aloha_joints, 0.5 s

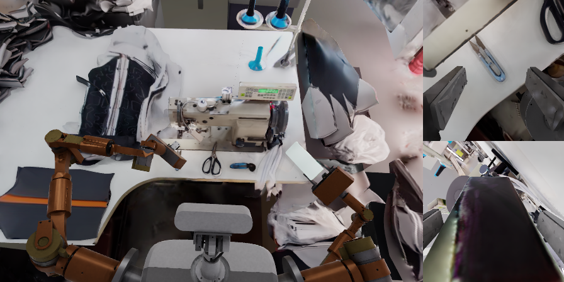R joints 120 -91 -30 -85 95 91 43, 428 -437 64, 67 75 3, -52 49 -70, 76. L joints -12 57 -14 -118 -62 87 -61, 435 166 121, 26 -19 -95, -61 -79 0, 46. Camera -5 9 1235, 42 0 -91, 5 -100 2
[-0.216, 1.002, -0.249, -2.065, -1.088, 1.523, -1.071, 0.55, 2.087, -1.587, -0.531, -1.483, 1.650, 1.587, 0.757, 0.90]

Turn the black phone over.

[-0.205, 0.998, -0.244, -2.073, -1.078, 1.520, -1.076, 0.55, 2.081, -1.585, -0.544, -1.470, 1.664, 1.575, 1.523, 0.71]
